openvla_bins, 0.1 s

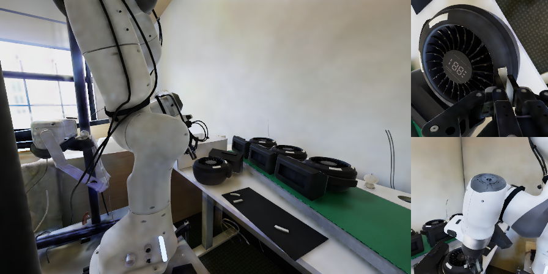R -59 97 833, 44 88 17, -90 43 10, 11. Camera 381, 1 -98 -20

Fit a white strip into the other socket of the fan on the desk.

128 129 128 128 128 128 1
